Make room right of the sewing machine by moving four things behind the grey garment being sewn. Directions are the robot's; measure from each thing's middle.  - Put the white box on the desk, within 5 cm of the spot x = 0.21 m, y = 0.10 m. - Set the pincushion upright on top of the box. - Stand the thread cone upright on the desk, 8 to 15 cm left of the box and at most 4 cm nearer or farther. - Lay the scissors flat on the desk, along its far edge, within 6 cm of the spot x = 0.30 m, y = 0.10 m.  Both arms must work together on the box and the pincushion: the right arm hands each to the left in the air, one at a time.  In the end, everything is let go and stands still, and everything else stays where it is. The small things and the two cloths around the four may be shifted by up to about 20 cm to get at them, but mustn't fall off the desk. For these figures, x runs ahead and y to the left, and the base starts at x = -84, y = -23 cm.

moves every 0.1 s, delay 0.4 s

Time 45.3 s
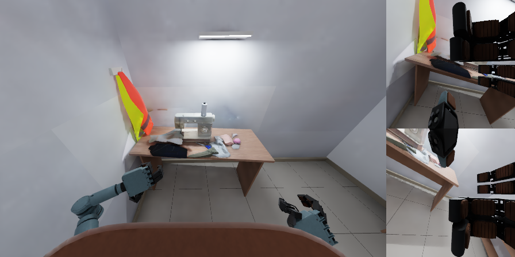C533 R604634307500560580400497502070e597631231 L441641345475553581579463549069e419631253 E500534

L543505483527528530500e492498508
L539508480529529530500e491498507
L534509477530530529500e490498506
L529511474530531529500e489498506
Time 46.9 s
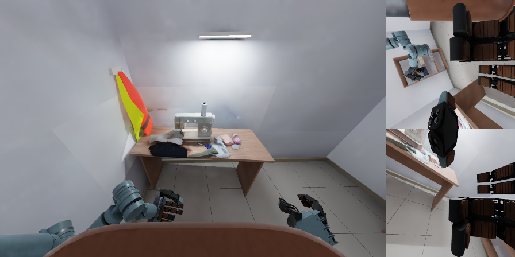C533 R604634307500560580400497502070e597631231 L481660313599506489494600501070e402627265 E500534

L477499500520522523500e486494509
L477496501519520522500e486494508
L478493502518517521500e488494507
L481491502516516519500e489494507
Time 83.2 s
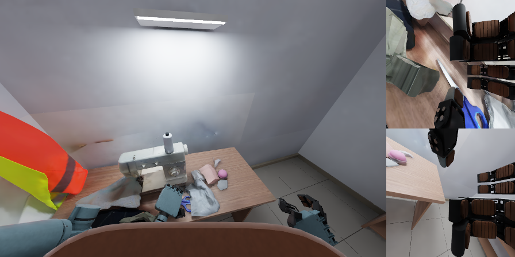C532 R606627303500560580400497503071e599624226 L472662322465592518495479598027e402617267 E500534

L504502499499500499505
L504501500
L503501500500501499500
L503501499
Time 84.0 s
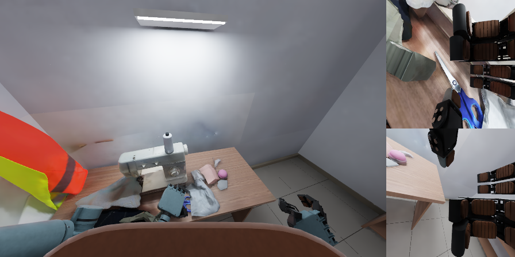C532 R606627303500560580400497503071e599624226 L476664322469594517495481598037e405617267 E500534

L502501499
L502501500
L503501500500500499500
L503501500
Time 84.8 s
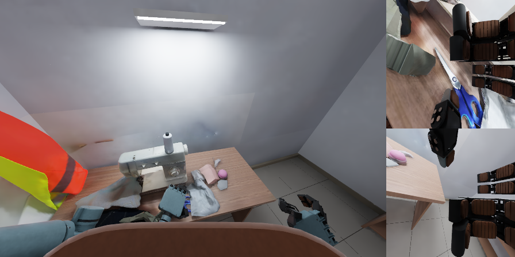C532 R606627303500560580400497503071e599624226 L478665322471594516495481598045e406617266 E500534

hold
hold
hold
hold
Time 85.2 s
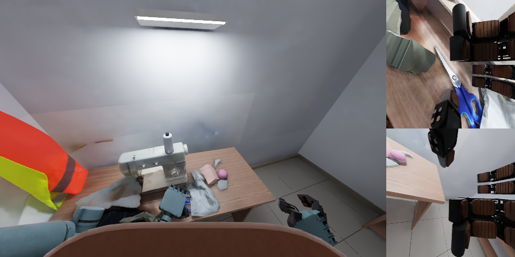C532 R606627303500560580400497503071e599624226 L478665322472595516494482598045e406617266 E500534

L501502500
L502503500
L501502500
L502503500
L502503500
L502503500
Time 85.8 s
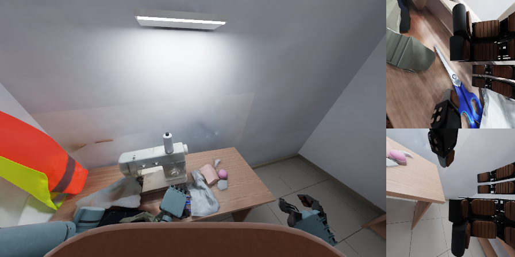C532 R606627303500560580400497503071e599624226 L479666322472595516494482598046e407617266 E500534

hold
L501501500
L500502500
L501503500
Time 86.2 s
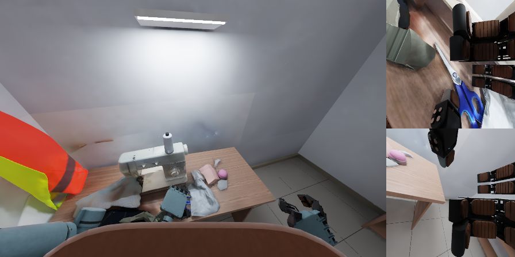C532 R606627303500560580400497503071e599624226 L480667322472595516494482598046e408617265 E500534

L501502500
L501502499500500500489
L500502500500500499489
L500502500
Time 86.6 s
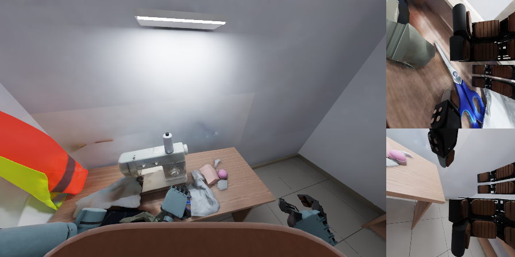C532 R606627303500560580400497503071e599624226 L480668322472595516494482598046e409617265 E500534

L500502500
L500502500500500501495
L500503500500500501494
L499503500
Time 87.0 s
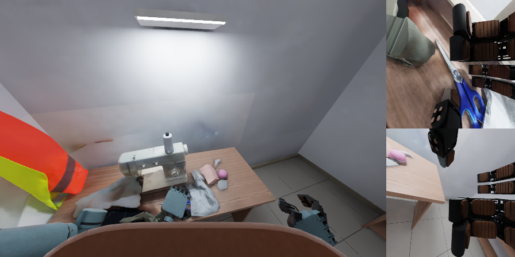C532 R606627303500560580400497503071e599624226 L480668322473595517494481598038e409618265 E500534

L499502499499500500496
L500502499
L500502500500500500494
hold
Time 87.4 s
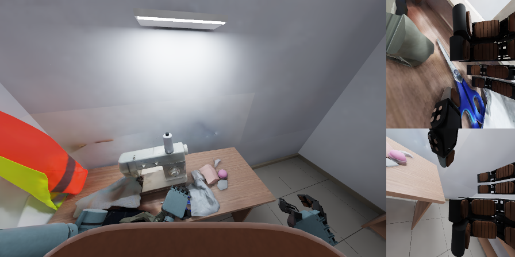C532 R606627303500560580400497503071e599624226 L481668322473595517494480598034e410618264 E500534

L499502498
hold
hold
hold
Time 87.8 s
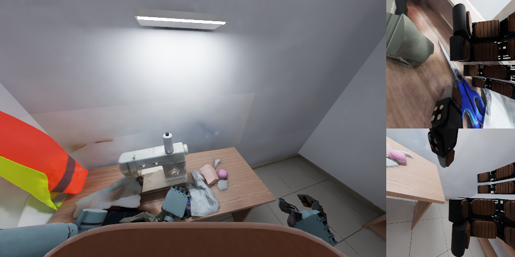C532 R606627303500560580400497503071e599624226 L481668322473595517494481598025e410618264 E500534

hold
hold
L500500500
L500498500
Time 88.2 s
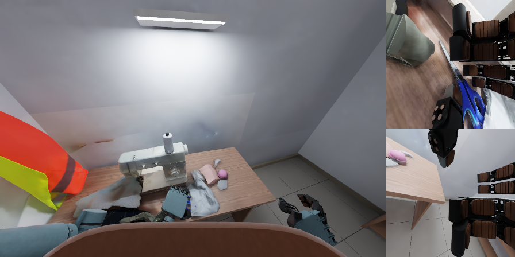C532 R606627303500560580400497503071e599624226 L481668322473595517494481598025e410618264 E500534

hold
hold
hold
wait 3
L498499500
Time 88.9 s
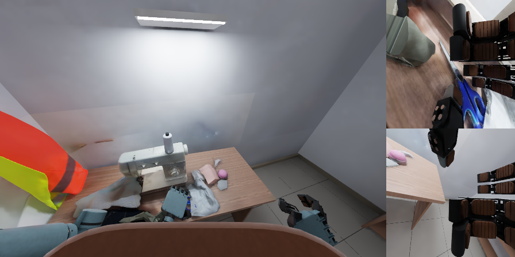C532 R606627303500560580400497503071e599624226 L481668322473595516494481598024e409618264 E500534

L496498500
L494498500
L492498501
L490499501
L491499501
L494499501
L495499500
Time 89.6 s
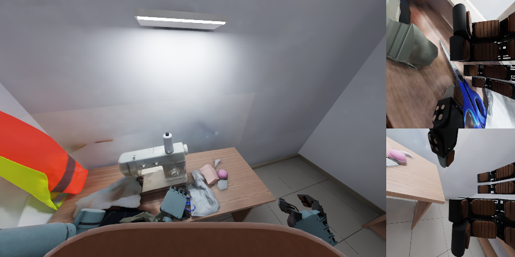C532 R606627303500560580400497503071e599624226 L479668321474595516494482598024e407618265 E500534

L493499500
L494499501
L494497501
L493495501
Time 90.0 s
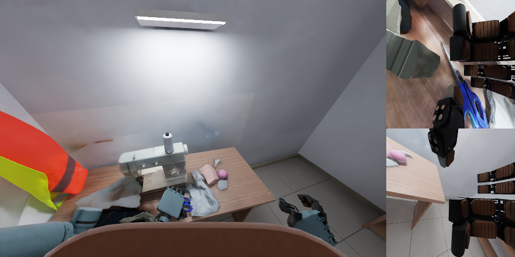C532 R606627303500560580400497503071e599624226 L476667321473595516494482598023e404617266 E500534

L495492500
L497491500
L497490500
L497490501
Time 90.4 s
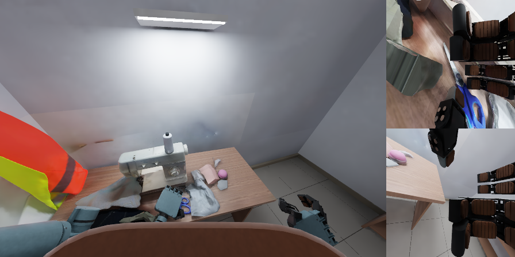C532 R606627303500560580400497503071e599624226 L473667322473595516494482598019e401617266 E500534

L499495501
hold
hold
hold
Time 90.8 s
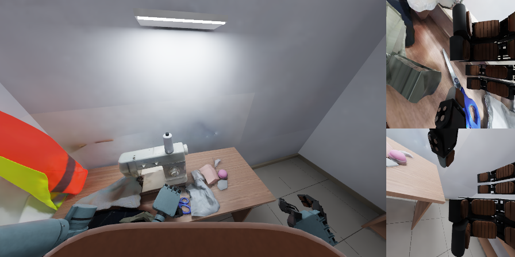C532 R606627303500560580400497503071e599624226 L471663322473595516494482598020e399616268 E500534

L504500498498500499521
L508501495496500498521
L508501495496500498510
L507501496497500499524
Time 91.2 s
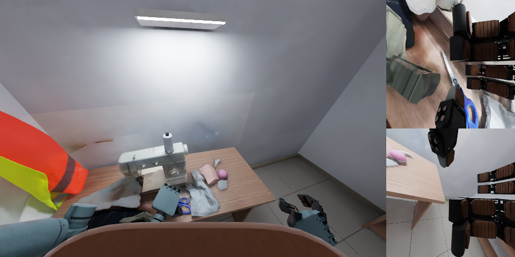C532 R606627303500560580400497503071e599624226 L471662322473595516494482598020e398616268 E500534

L507500497497500499523
L507500496497500499511
L506501497497500499500
L505501497497500499523
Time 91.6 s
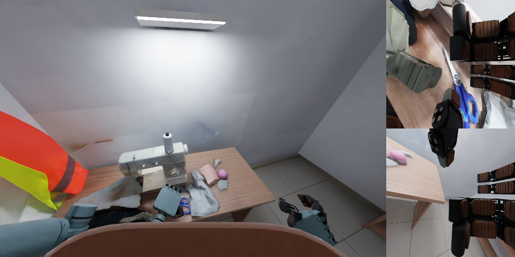C532 R606627303500560580400497503071e599624226 L473663320474596511494487599044e399616268 E500534

L504500497498500499523
L504500498498500499511
L504501498
L504501498499500499500
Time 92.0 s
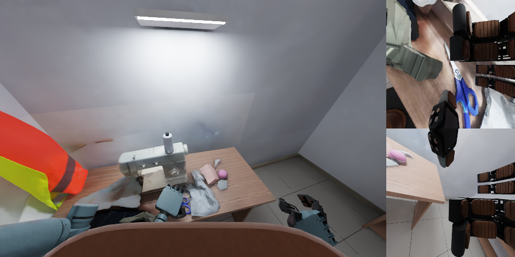C532 R606627303500560580400497503071e599624226 L476663319476597507494491599066e401616268 E500534

L504500498498500499500
L502500499
L502500499499499499523
L502500499499499499523
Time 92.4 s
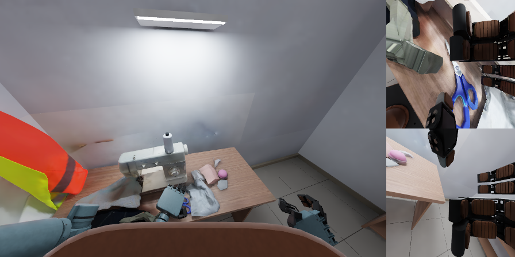C532 R606627303500560580400497503071e599624226 L478663318477597505494494600081e402616268 E500534

L503500499499500500510
L502501499
L502500499
L502500498499500499500
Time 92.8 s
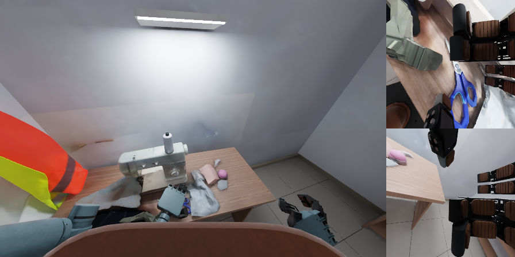C532 R606627303500560580400497503071e599624226 L479663318478597503493495600098e403616268 E500534

L503500498
L502501499499500500500
L502501499
L502500499499500499500
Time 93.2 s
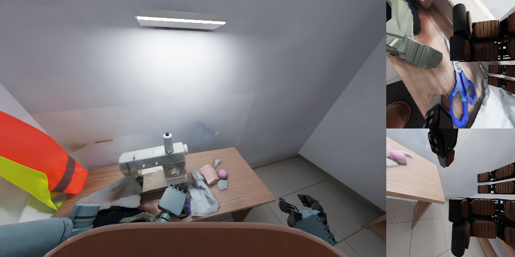C532 R606627303500560580400497503071e599624226 L480663317478598502493497600103e403616268 E500534

L502500499
L502500499499500500500
hold
hold
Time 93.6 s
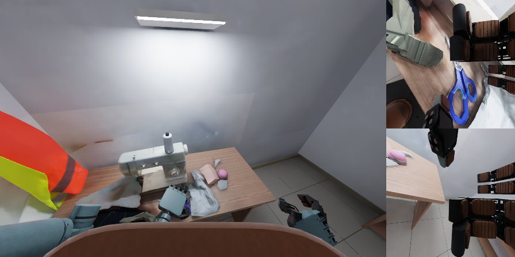C532 R606627303500560580400497503071e599624226 L480663317479598501493498600103e404616268 E500534

hold
hold
L501503498
L502506496501500500500
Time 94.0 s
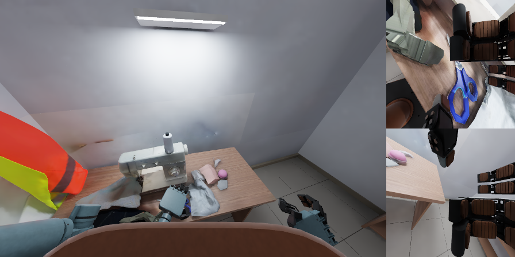C532 R606627303500560580400497503071e599624226 L481663316479598499493499600103e404616268 E500534

L501507496
L501507497501500500500
L500506499
L500505499
L500504500500500500487
L500502500500501500488
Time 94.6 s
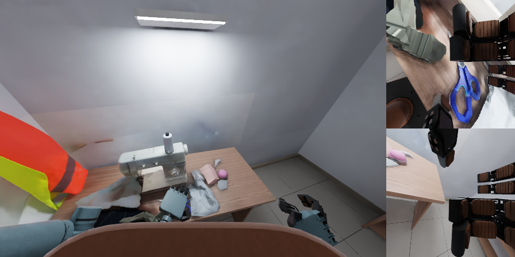C532 R606627303500560580400497503071e599624226 L481665315479598500493498600103e405617266 E500534

L499502500500500501485
L500502500500500500490
L500501500500500500490
hold
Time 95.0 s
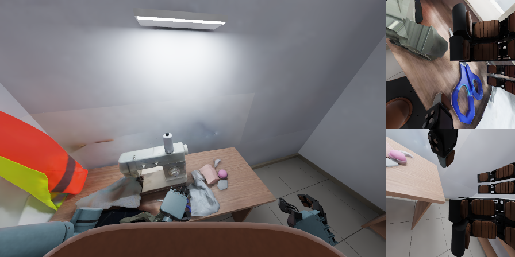C532 R606627303500560580400497503071e599624226 L482667315480598500493498600094e406617266 E500534

L500499500
L500498500
L500495500
L500492500
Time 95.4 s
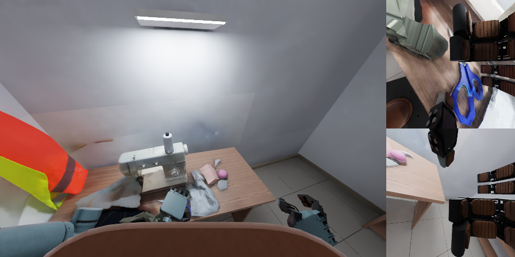C532 R606627303500560580400497503071e599624226 L482668315480598501493498600078e406617266 E500534

L500491500
L500491500
L500491501
L500491501
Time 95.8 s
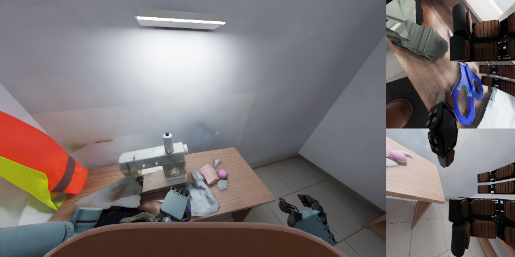C532 R606627303500560580400497503071e599624226 L482666314479598501494498600077e405617266 E500534

L500495500
hold
hold
hold
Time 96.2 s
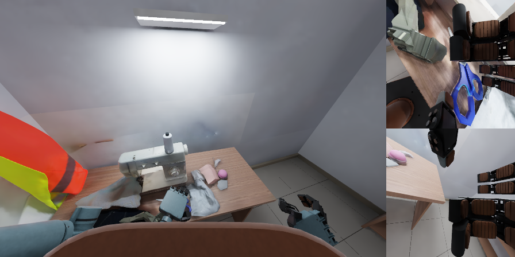C532 R606627303500560580400497503071e599624226 L482663314479598500494498600077e405617267 E500534

L500494500
L500489499
L501488499
L501488498
L501487498
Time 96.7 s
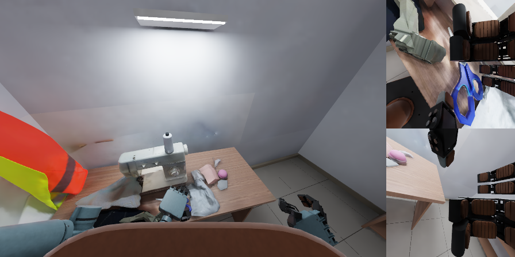C532 R606627303500560580400497503071e599624226 L482662314479598500494498600077e405617267 E500534

L501488499
L501488499
L501487499
L501488499
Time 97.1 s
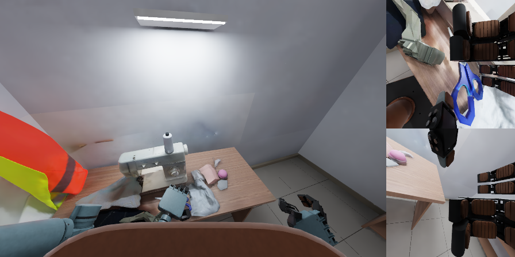C532 R606627303500560580400497503071e599624226 L482657313479598500494498600077e404616268 E500534

L501488499500500500496
L501487498
L500488499
L500494500
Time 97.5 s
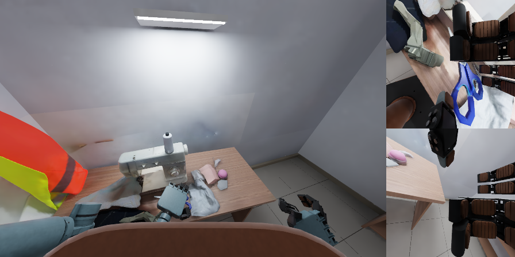C532 R606627303500560580400497503071e599624226 L482652313479598500493498600077e405615269 E500534

L501499500
hold
hold
hold
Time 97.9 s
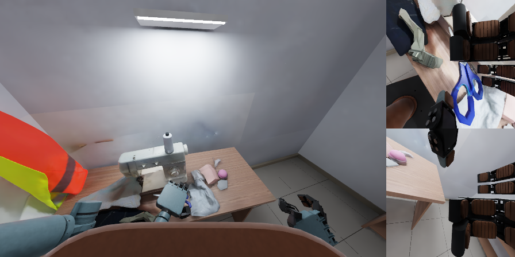C532 R606627303500560580400497503071e599624226 L482647312479598500493498600074e405615270 E500534

hold
L495501501e495500501
L480503503503499501500e485499503
L462505506507498503500e472496505
L445505506509497504500e460493506
L432503506510497504500e450488505
L423499503510498504500e442482504
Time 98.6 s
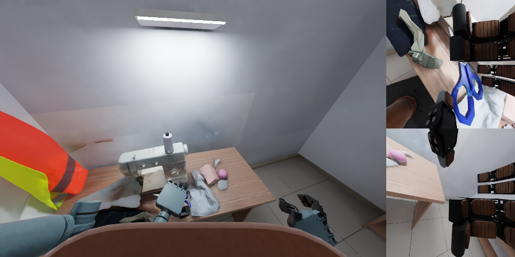C532 R606627303500560580400497503071e599624226 L480647313478598501493497600074e403614271 E500534

L416494499510498503500e439475502
L414487495509498502500e439469498
L417481491507498501500e442464494
L422477487505497500500e447461491
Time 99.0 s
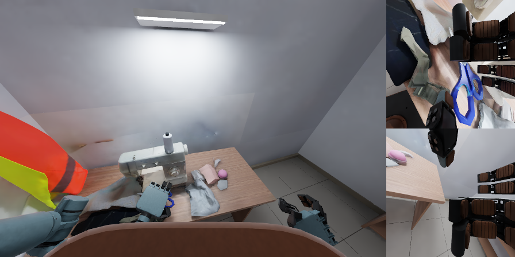C532 R606627303500560580400497503071e599624226 L456648315474596513489484598074e386610273 E500534

L430474485504497500500e454460488
L441473484502497499500e462462487
L452475485501497498500e470467487
L465480488501497498500e479475489
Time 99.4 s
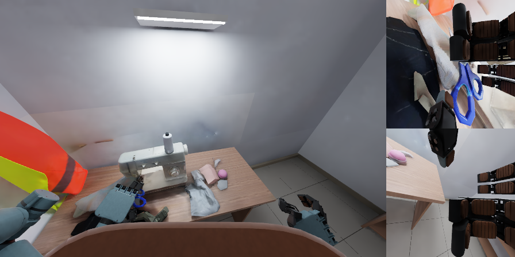C532 R606627303500560580400497503071e599624226 L421641312473593524486472595074e361597272 E500534

L480488492e489486493
L492496497e496495497
hold
hold
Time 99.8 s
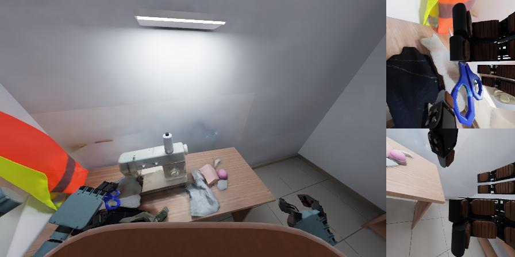C532 R606627303500560580400497503071e599624226 L398631306475593526481469593074e346583267 E500534

hold
hold
L499501503500499501500e500500500
L496505512500498502500e500498500
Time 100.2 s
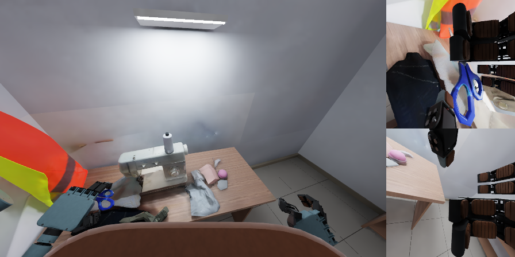C532 R606627303500560580400497503071e599624226 L395628305475593526480469593074e344580266 E500534

L492509525500497504500e499494501
L486510537500495505500e498491501
L481509547499493504500e497489501
L476507553498491502500e497487501
L473501557498489498500e497487501
L473495557497488494500e497487501
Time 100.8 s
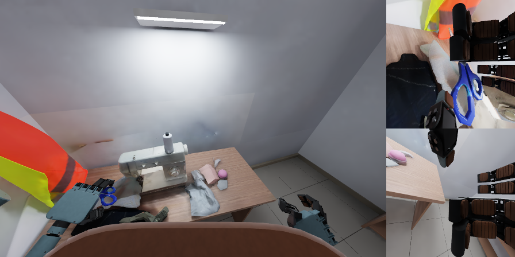C532 R606627303500560580400497503071e599624226 L393631312471593524478469593073e344578266 E500534

L476488555498489491500e497487501
L481483549499491488500e498488502
L485481541500492488500e498490501
L490481531501494490500e499493501
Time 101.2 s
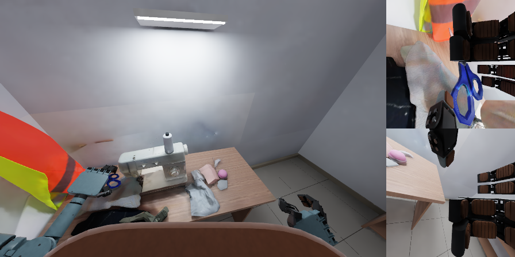C532 R606627303500560580400497503071e599624226 L383635334469594515466474590073e342573266 E500534

L495488518501497493500e499495500
L498495507e500498500
hold
hold
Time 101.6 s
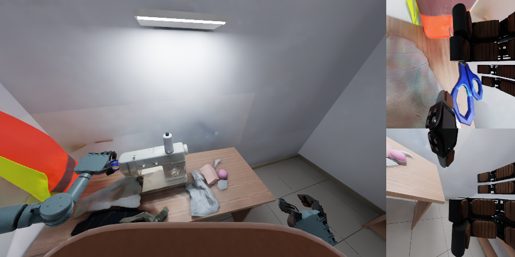C532 R606627303500560580400497503071e599624226 L376629353483598510451483585073e342569267 E500534

hold
hold
L500502504499501501500e501501501
L500509514498502502500e503506504
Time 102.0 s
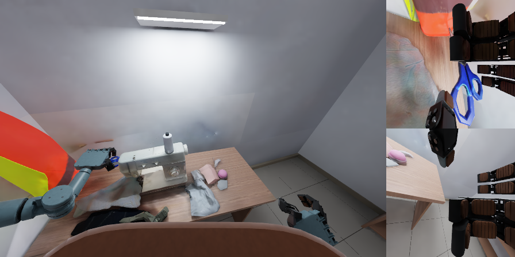C532 R606627303500560580400497503071e599624226 L375626356487599511449484584073e342568267 E500534

L499517525497503503500e507512508
L496525533496504504500e510517510
L493532535494504504500e512520510
L490537530492503503500e513521510
L487539524491502502500e513521508
L487538517491502501500e512519506
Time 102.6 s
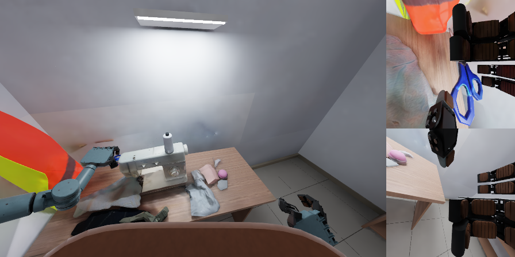C532 R606627303500560580400497503071e599624226 L375631364484598508453485587073e343571269 E500534

L489531509492501500500e510514504
L492520503495500500500e506509502
L497508501e502504501
hold
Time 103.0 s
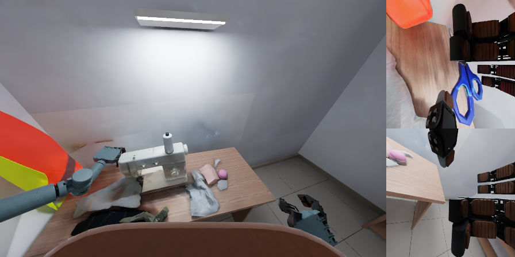C532 R606627303500560580400497503071e599624226 L370646376480598497457494590074e349579273 E500534

hold
hold
hold
L501506500
